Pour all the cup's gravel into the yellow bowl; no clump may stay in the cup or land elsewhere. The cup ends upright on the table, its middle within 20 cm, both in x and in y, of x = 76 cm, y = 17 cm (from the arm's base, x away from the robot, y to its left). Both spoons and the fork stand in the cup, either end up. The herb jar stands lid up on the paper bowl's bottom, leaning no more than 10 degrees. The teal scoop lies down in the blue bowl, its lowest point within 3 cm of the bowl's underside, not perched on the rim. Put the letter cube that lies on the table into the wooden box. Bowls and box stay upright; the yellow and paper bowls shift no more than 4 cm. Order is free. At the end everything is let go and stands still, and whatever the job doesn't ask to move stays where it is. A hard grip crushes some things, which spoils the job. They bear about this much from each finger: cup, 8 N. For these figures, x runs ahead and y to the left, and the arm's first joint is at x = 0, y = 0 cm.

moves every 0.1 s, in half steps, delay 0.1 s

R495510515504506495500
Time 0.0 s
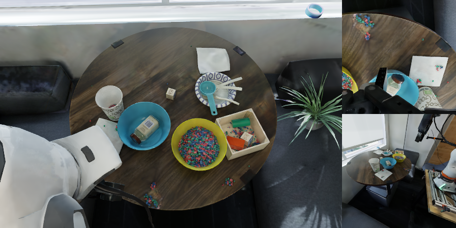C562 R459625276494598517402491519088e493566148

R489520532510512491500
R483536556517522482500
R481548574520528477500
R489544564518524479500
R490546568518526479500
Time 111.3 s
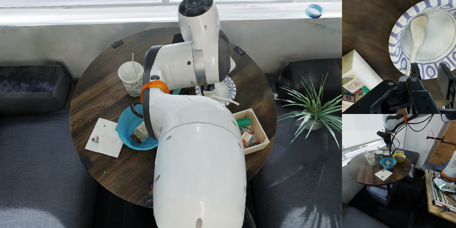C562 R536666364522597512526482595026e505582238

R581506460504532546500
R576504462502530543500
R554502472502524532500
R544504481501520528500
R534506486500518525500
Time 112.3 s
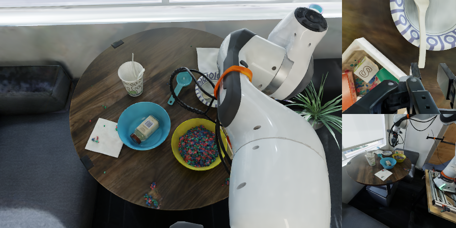C562 R556668356486598514553495585026e520584236

R522502493498512512500
R522502493498512512500
R524502491500512513500
R519504494499510510500
R515502494498508506500
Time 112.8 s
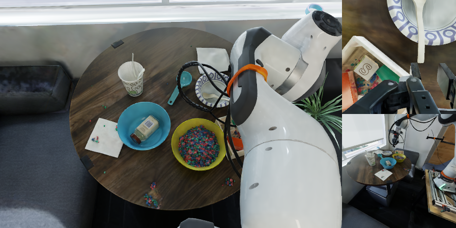C562 R560669355480597515557499582026e522586237

R508502494499506504500
R505500497
R504500495
R506500496
R506502494
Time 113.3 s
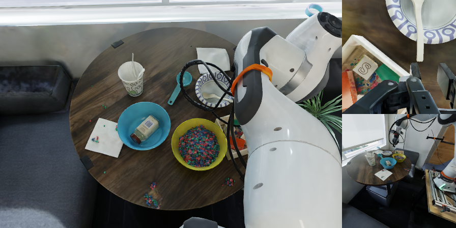C562 R560669355479597515557499582026e523586237

R506502496
hold
hold
hold
hold
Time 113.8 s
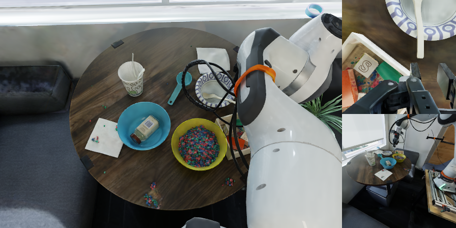C562 R561669354479597515558500581026e524586237

hold
R496518505500502500510
R495538509500504500510
R492560512500506500508
R490572516
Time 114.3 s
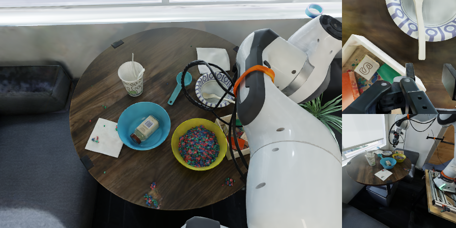C562 R560672354478596514560502580037e524587238

R492568516
R491560514
R492548510
R493538508504502495500
R494530506504502495500
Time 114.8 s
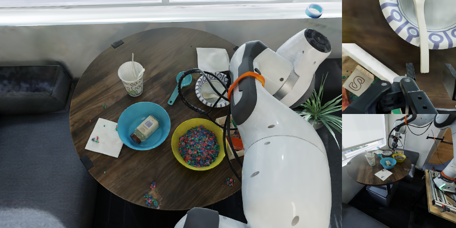C562 R559682356478596514561503579037e525591241

R494526504
R497522503
R497522501
R497524501
R497522501
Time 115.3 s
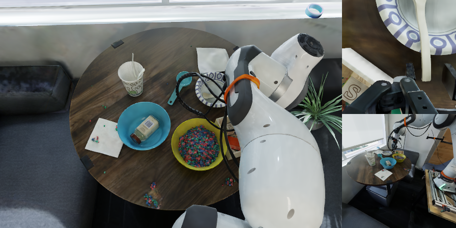C562 R558686357478596514561502579037e525592242

R497518501
R499512502
R500506500
R500504500
hold
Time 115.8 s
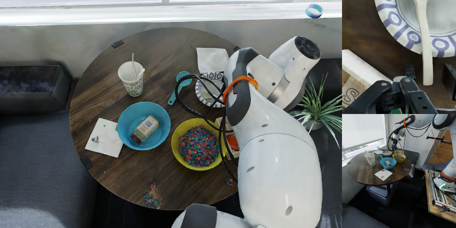C562 R557688358478597514561502579037e525593242

hold
R499504497
R499502496
R500498494
R501494492
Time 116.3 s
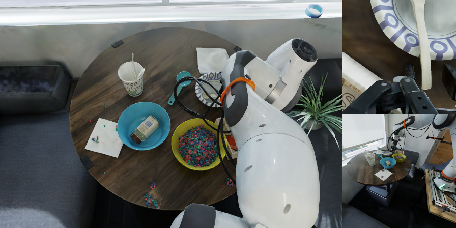C562 R557690359479597516561500579037e524593242

R503492492
R502492494
R501496498
hold
hold
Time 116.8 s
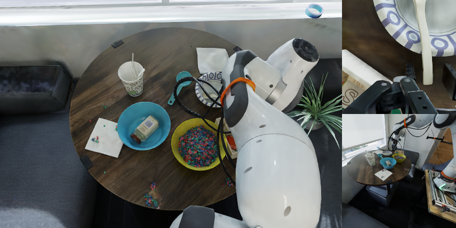C562 R558688358480597516562500579037e524591242

R500504500
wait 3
R499502502500498500464
R499502502500498500464
R499502502500498500467
R499502502499500502476
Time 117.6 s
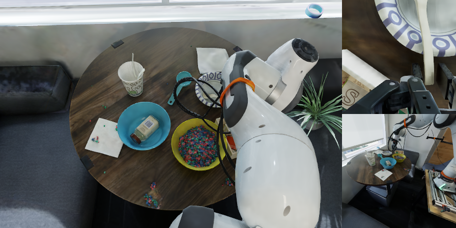C562 R557689357480597516561500579020e524591242

R501502503499500502486
R501502503499500502490
R501502503500500500491
R501502503500500500491
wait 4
R501482503
R501462503
R502428501
R501400498
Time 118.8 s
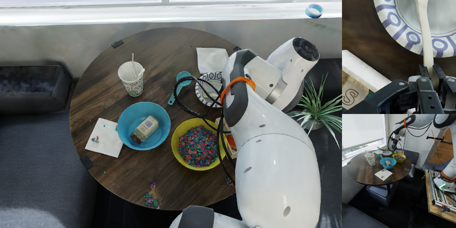C562 R558687358480597516561500579010e524591241

R499398496
R499404491
R497436490
R498464489
R499484489
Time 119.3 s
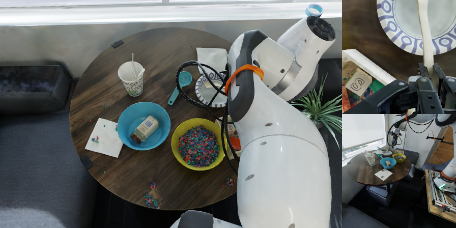C562 R558673359479596517560499580010e523589240

R499492489
R499492491
R499492491
R499492491
R501492492
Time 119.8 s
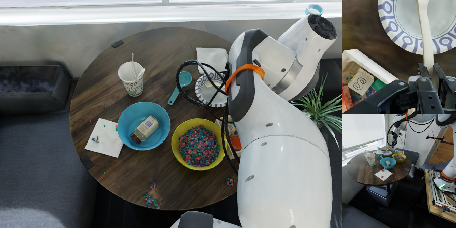C562 R558672359479596516561500579010e523588239

R500494494
R500496494
R499500496
R499502496
R499504496
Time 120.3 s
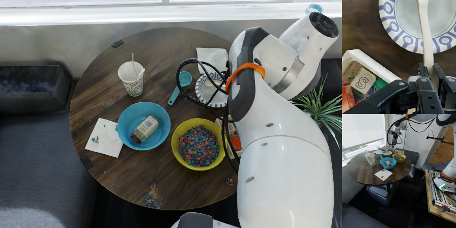C562 R557671358479596516562500579010e522588239

R501504496
R501504496
hold
hold
hold
hold
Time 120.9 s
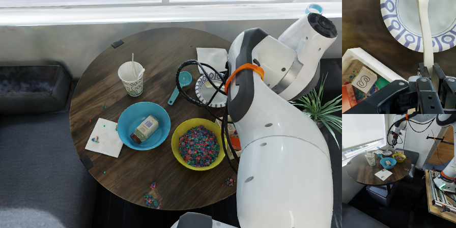C562 R557671357480597515561500579010e522587239

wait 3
R490486505
R476470509
R449440514501498496491
R426416519498494493491
R404410520498486480491
R395412524495478471491
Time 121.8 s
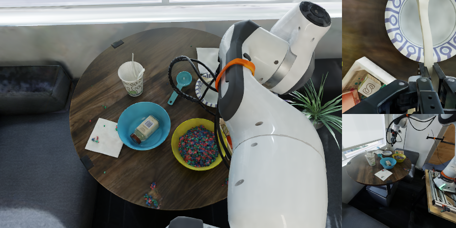C562 R551664360482597516560498580010e519585238

R399428523495474465491
R406444521494472462491
R442466514495480471491
R451472515495480471491
R451470515496478467491
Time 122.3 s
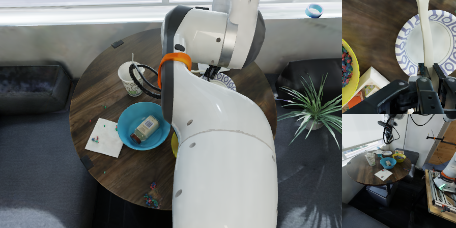C562 R532651364502599513545487588010e507580237

R465478511496482475491
R448470516496480473491
R441466518496478469491
R433462522494474462491
R422460524495472458491
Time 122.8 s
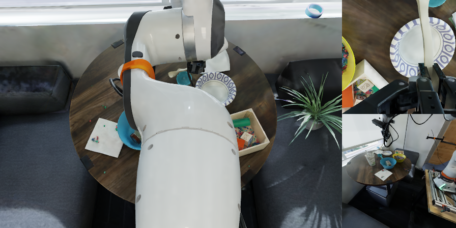C562 R522646366520597514529481594010e501579237

R417460527495472458491
R419464527496472456491
R423466529494472456491
R424470531494472456491
R425474536493472458491
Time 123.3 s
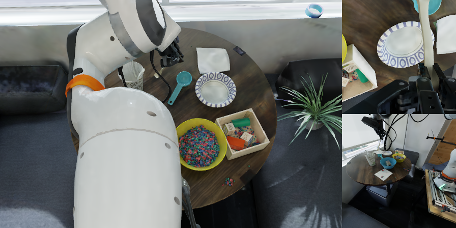C562 R504638369545587519502478597010e490580237

R423480539496472456491
R423482541494472456491
R421484541494470456491
R421486541492470455491
R421488541492470455491
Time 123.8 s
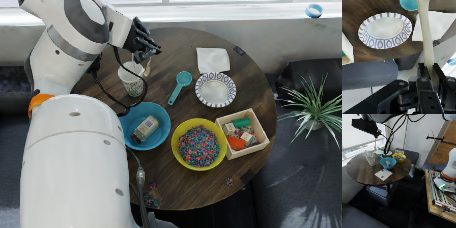C562 R490634372562574528481480596010e481582238

R419488540492470455491
R419490540493470453491
R417490539493472453491
R417490539491472453491
R418494538490472454491
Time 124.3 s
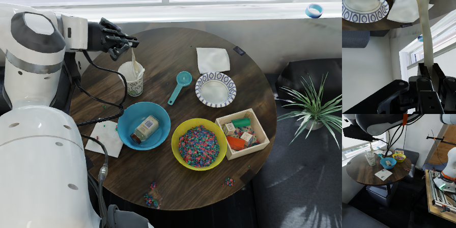C562 R474631377573555540458490590010e471587239

R419498538492474455491
R436518533494478462491
R448538529494484468491
R468566525494490479491
R484586522494494487491
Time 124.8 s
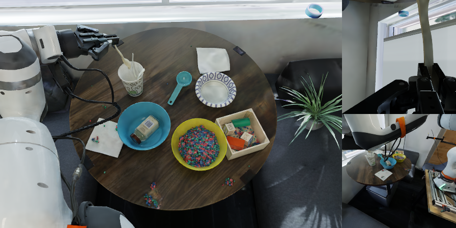C562 R461632380577539550444503583010e464592240

R493574521496496492491
R495578520
R495578515
R494574513
R492570512
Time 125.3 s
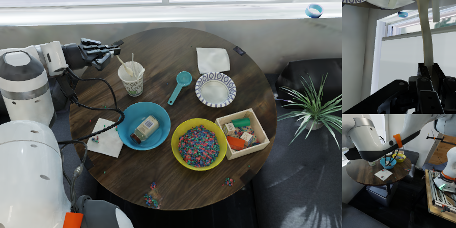C562 R460645381578536550444507582010e461597243

R492562510
R494554511
R494548511
R494536511
R494532511
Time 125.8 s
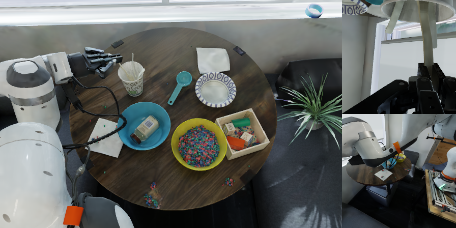C562 R460654381578536550444507582010e461600244

R494532511
R494534511
R494536511
R494536511
R494530511
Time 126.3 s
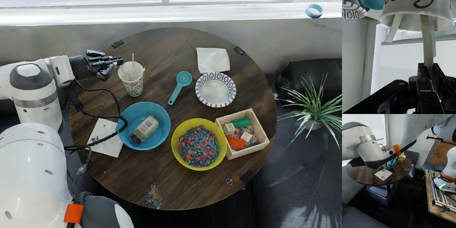C562 R460657382578536551444507582010e460601245

R494524511
R492520510
R492518510
R495514509
R496510507
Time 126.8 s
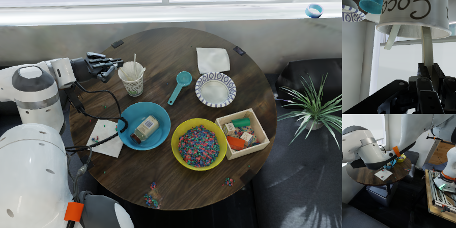C562 R460660382578536551443508582010e460602245

R497504508
R498498506
R498496506
R499496504
hold
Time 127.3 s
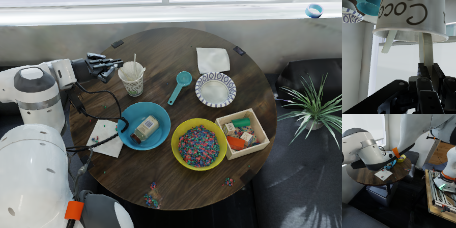C562 R459660383578536552443507581010e460603245

hold
hold
hold
hold
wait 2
R501500498498502499517
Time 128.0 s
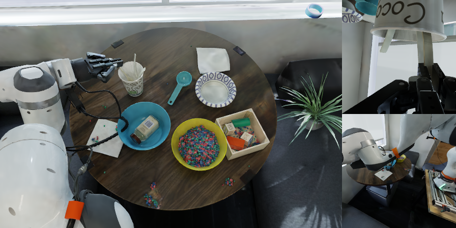C562 R459660383578536552442507581010e460603246

R501500498498502499517
R501500498498502499516
R501500496498502499508
R503500497
R503500497
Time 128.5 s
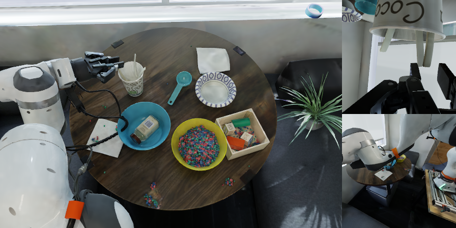C562 R459660383578536552442507581027e460604246

R501502496
hold
R499502497
hold
hold
R490488492
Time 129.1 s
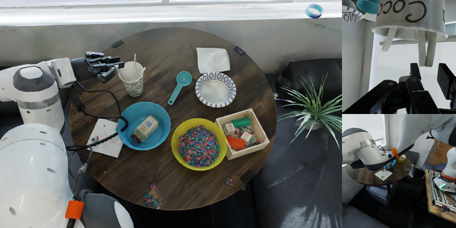C562 R459660383578536551443508582027e459604246

R482474485
R473464474499500504500
R468458464
R480468447492496510500
R493480432489494515500
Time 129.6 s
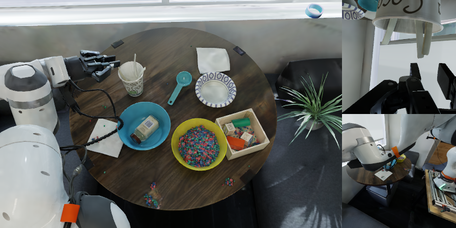C562 R456656381578537551443507582027e459602244

R515502412482492521500
R528518398478488526500
R531524403480486527500
R535528396480484529500
R536532388479484531500
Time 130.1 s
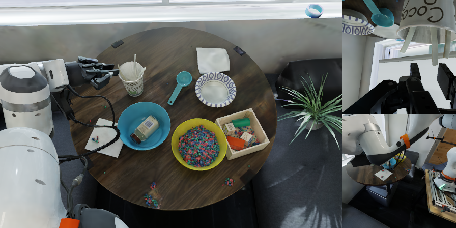C562 R457657371572549549441508580027e464590238

R531532390480484529500
R531532384479484531500
R530532379478484533500
R528530385481486532500
R529530383481486532500
